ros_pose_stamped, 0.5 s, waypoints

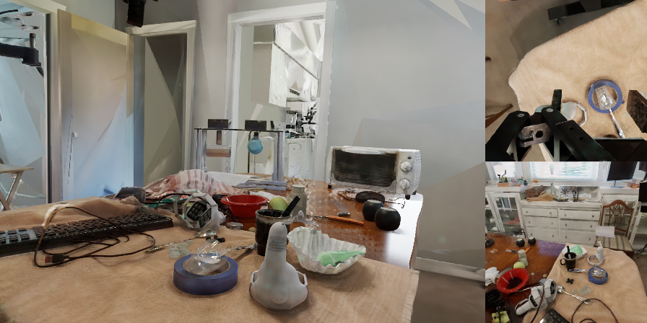R 356 41 417, -16 -20 -97, 15 96 -22, 62. Camera 159 -368 262, 69 72 -10, 73 -69 4
pose: {position: {x: 0.3560, y: 0.0406, z: 0.4173}, orientation: {x: -0.085, y: -0.988, z: 0.106, w: 0.070}}
gripper: {position: 0.0616}

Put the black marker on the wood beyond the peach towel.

pose: {position: {x: 0.4249, y: 0.0478, z: 0.3667}, orientation: {x: 0.251, y: -0.952, z: 0.137, w: 0.106}}
gripper: {position: 0.0454}
